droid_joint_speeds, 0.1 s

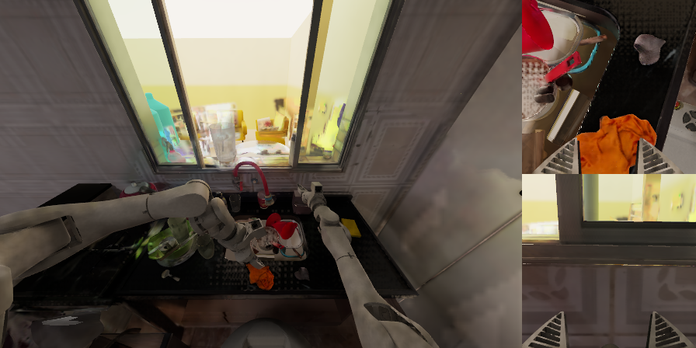R joints -45 1 2 -83 -2 -9 2, 769 -243 198, 98 0 -19, 0 -100 2, 77. L joints -2 58 72 -136 -79 70 14, 367 38 135, 14 -35 -92, -93 -36 0, 52. Base. Camera 60 26 743, 84 0 -55, 0 -100 0

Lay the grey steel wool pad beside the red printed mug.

[0.07, -0.43, 0.08, -0.32, 0.17, -0.73, 0.72, 0.51, 0.00, 0.00, 0.00, 0.00, 0.00, 0.00, 0.00, 0.57, 0.000, 0.000, 0.00]
